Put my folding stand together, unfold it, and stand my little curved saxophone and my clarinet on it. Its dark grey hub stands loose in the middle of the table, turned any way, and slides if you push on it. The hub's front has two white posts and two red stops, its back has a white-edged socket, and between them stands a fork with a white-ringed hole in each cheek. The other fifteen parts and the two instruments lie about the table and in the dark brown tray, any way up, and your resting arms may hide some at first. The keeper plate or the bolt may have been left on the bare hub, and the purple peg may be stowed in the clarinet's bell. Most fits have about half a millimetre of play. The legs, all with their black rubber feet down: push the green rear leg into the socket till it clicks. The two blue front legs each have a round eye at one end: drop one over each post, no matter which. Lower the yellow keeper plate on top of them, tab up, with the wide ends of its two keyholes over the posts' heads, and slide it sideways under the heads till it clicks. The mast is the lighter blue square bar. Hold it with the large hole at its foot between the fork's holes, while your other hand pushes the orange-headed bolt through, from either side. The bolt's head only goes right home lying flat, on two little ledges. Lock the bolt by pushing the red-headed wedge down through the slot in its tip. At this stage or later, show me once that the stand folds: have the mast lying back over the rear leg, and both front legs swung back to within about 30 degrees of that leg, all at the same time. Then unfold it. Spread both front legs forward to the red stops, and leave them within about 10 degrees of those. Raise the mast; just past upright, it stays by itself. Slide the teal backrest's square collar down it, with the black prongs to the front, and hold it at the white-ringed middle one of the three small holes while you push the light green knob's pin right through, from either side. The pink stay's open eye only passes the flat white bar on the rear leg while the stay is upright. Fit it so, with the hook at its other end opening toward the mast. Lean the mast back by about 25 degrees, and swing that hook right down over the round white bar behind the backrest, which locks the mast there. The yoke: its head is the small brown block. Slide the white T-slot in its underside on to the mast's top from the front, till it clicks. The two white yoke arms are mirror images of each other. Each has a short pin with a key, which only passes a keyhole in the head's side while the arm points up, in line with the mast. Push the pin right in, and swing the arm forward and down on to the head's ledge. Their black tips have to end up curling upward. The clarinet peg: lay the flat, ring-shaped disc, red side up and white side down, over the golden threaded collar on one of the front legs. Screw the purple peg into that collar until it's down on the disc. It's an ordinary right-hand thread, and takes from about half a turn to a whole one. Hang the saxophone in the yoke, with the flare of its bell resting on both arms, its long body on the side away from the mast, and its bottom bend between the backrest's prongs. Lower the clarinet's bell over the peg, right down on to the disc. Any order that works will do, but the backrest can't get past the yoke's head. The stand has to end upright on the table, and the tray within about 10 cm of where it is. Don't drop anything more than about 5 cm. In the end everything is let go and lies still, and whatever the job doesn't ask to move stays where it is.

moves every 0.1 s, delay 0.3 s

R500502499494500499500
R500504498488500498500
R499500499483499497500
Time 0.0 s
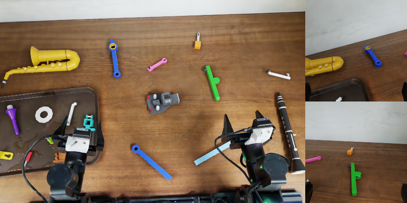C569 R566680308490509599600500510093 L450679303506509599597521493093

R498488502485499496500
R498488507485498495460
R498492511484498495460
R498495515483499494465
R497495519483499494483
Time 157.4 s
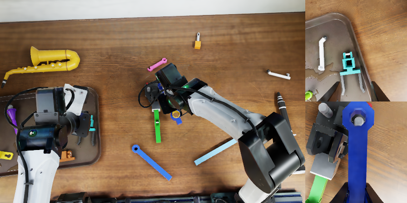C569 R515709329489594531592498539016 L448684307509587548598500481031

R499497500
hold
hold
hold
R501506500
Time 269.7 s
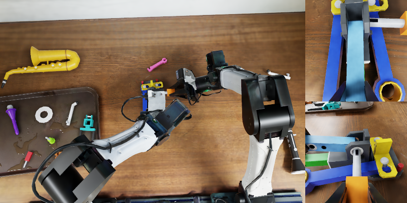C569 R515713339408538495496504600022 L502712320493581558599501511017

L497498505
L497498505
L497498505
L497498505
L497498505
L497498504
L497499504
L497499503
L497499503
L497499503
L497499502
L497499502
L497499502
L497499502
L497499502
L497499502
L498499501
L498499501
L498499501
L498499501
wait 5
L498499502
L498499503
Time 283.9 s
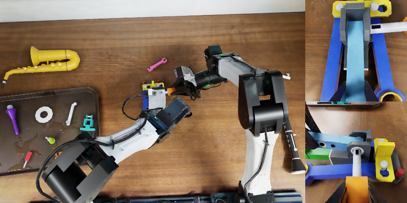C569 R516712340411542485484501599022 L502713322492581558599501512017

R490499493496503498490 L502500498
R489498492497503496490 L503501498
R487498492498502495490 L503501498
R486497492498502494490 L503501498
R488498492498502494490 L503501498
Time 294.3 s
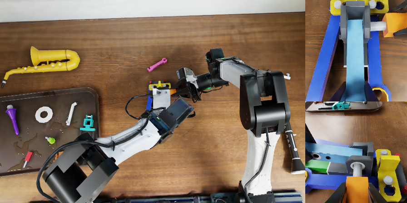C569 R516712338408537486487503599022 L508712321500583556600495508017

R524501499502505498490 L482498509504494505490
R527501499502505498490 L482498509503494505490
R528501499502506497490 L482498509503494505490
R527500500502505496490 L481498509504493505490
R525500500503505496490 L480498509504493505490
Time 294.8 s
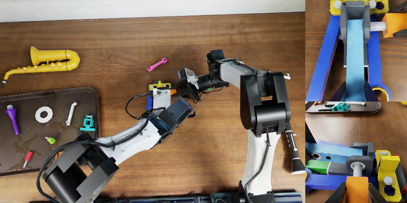C569 R517712338407535487487502599022 L508712321500583556600495507017

R524500501503504495490 L479498510504492505490
R524500501503504495490 L479498510504492505490
R524500501503504495490 L479498510504492505490
R524500501503504495490 L479498510504492505490
R524500501503504495490 L479498510504492505490
R523500501503504495490 L478498510504492505490
R523500501503504495490 L478498510504492505490
R523500501503504495490 L478498510504492506490
R523500501503504495490 L478498510504492506490
R523500501503504495490 L478498510504492505490
R523501501503504495490 L478498510504492505490
R500500500500500500490 L478498510504492505490
L478498510504492506490
R502500501 L478498510504492506490
R502500501 L478498510504492505490
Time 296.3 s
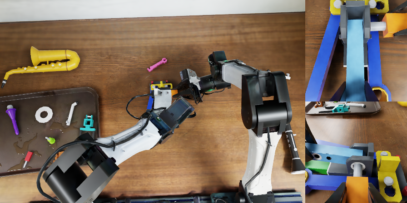C569 R518712338406533488488503599022 L509712321501583556600495505017

R502500501 L481498509504493505490
R502500501 L484499507503494504490
R503500501 L486499506503495503490
R503500501 L489499505502496503490
R502500501 L491499504502497502490
R502500501 L493500503501497502490
R502500501 L492500503501497502490
R502500500 L492500503501497502490
R502500501 L493500503501497502490
R502500500 L493500503501497502490
R502500500 L493499503501497502490
L492500503501497502490
L493499503501497502490
L493499503501497502490
L493499503501497502490
L493499503501497502490
L493499503501497502490
L493499503501497502490
L493500503501497502490
L496500502501498501490
L499500500500500500490
L499500500500500500514
L499500500500500500512
L499500500500500500508
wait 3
R500500499499501499490
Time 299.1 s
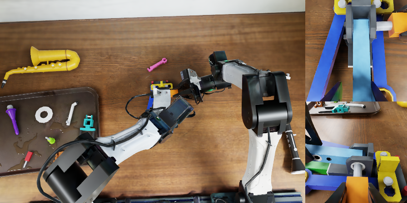C569 R518712338406533488488502599022 L508712321500583556600496506028

R500500499499503499490
R500500498499504499490
R500499497498504498490
R498499498498503497490
R497499498498502497490 L502499499
R494499498499501496490 L503499499
R492499498500500496490 L503499499
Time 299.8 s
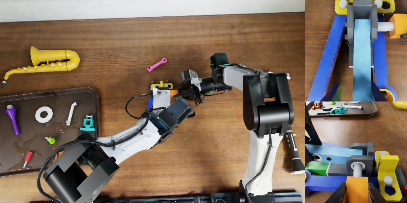C569 R518712338405531491491502600022 L507712321499583556600497506028

R490499499501500496490 L503499499
R487499499502499496490 L502499499
R485499498502498496490 L502499499
R485499499502498496490 L503499499
R485499499502498496490 L503499500
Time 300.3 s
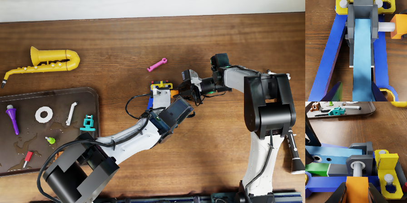C569 R518712338405531493494505600022 L507712321499583556600497506028

R485499499503498496490 L503499500
R486499498503498496490 L503498500
R486499498503498496490 L503498500
R487499497503498496490 L503498500
R487499497503498496490 L502498500
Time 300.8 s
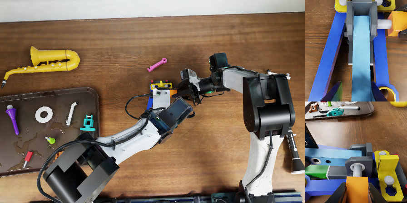C569 R517712338405531493495506600022 L507713321499583556600497506028

R488499497503498496490 L502498501
R488499497503497496490 L502498501
R490500497502498497490 L501498501
R494500498 L501498501
R496501498 L501498501
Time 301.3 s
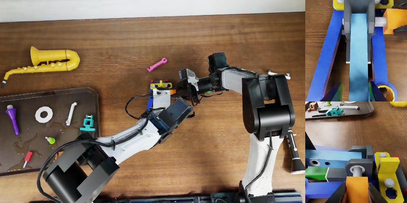C569 R515712338406532493495504600022 L508713321500583555600496506028

R498501498 L501498501
R498501498 L501498501
R498501498 L501498501
R498501498 L501498501
R499501498 L501498501
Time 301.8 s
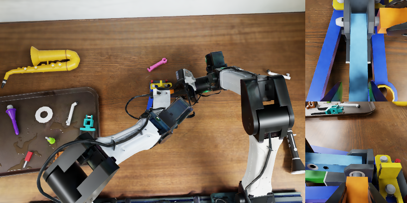C569 R514712338406534493494503600022 L508713321500583555600496506028

R499501498
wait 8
R499500498
R497501498
R496500498499499501490
R495501498
R495500499
R495500500
R496501499
R497501500
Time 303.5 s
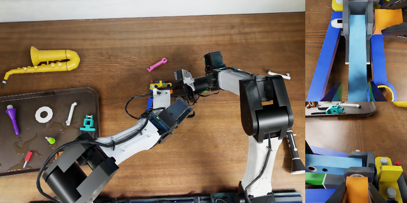C569 R513712338406534493493502600022 L508712321500583555600496506028

R498501500
R498501500
R498500500
R498500500
R498501500
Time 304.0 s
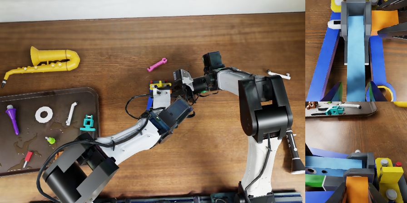C569 R512712338406534493493503600022 L508712321500583555600496506028

hold
hold
hold
hold
R501500500499500501514
R500500500500500501514
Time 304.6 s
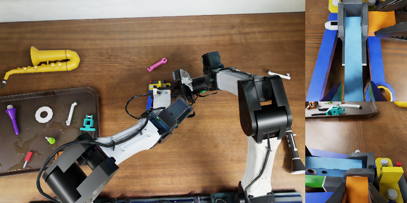C569 R511712338406534492493503600022 L508712321500583555600496506028

R501500501500500501510
R504501503
R504501503
R504501502
R503500502
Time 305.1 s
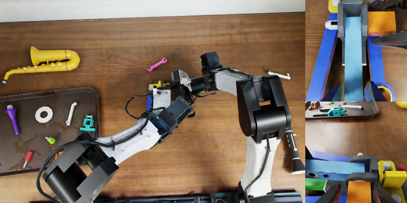C569 R510712337406534491491503600035 L508712321500583555600496506028

R503500502
R502500502
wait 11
R513496503500501500500 L500490493
R527493505 L501480485
R536488508 L501470480
R537485510508500501500 L503467479
R528487507509503498500 L489476481496500499511
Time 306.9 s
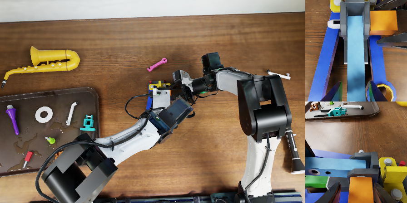C569 R513712336406534491493508599035 L507711320499584555600497506028

R520489504507507496500 L474485484491501501511
R514489498502509494500 L472493486489503501506
R513484493497511492500 L468498487488504501500
R514482494495513492500 L465504484487506502500
R515484493494515491500 L460508481486507503500
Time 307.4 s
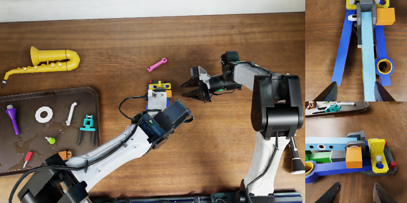C569 R526710339406535497500507600035 L502699313499586551600498505038

R516486492493516491500 L457512479485507504500
R516487491492516491500 L457514478485508503500
R516487491492516491500 L458515479485508503500
R516488491492517491500 L458515478486508503500
R516488491493517491500 L459515478486508502500
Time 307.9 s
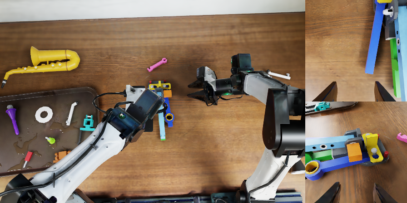C569 R532705337411543511516508598035 L486694310499591541600499503038

R517488491494517491500 L460515478486508502500
R517489491494517491500 L460516479486509502500
R517489490494517490500 L461516479486509501500
R517490490494517490500 L461516479486509501500
R518490489494517491500 L462516480487510500500
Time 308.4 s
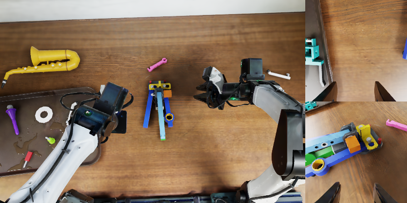C569 R537701333418553523535514593035 L467694306498595530600503500038

R519491487494518491500 L463516480487510500500
R518492486494518491500 L464516479486510499500
R517491486494517491500 L465517480486510499500
R517492486494517491500 L465517482487510499500
R517492485494517490500 L465516484487509498500
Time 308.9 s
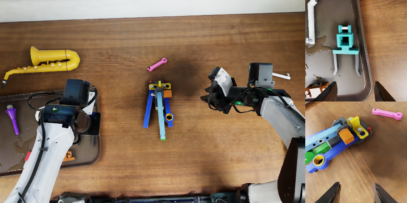C569 R543696330430562534553514584035 L448695302495598520600506496038

R518493485494518490500 L465514486488509498500
R518492486495518490500 L465512489489509498500
R518493486495517490500 L464511490489509498500
R518493485494517491500 L463512489489509498500
R518493486495518490500 L462514489488509499500
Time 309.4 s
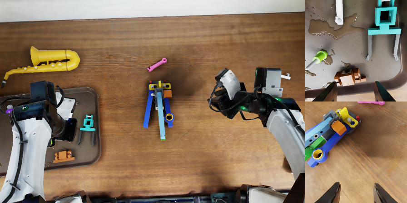C569 R549691325444571542569513571035 L430699296494600507599507491038

R518491487496517490500 L462514488488509499500
R517489488497517490500 L462515487487509500500
R516488490497516491500 L464516487487508500500
R515487493499515491500 L469516488488507499500
R513485496501513492500 L475515489489506499500
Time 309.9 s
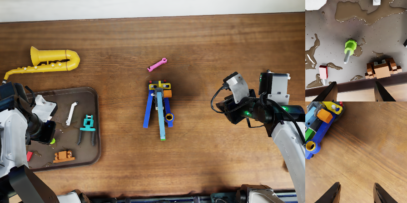C569 R555689319460580545583511555035 L413701293494600496599505485038

R510485500503509493500 L486511492492505499500
R509485500503508494500 L489511492492504499500
R508485499502508494500 L490512493492503499500
R508484499502507494500 L489514492492502498500
R507483501503507495500 L491514492492502498500
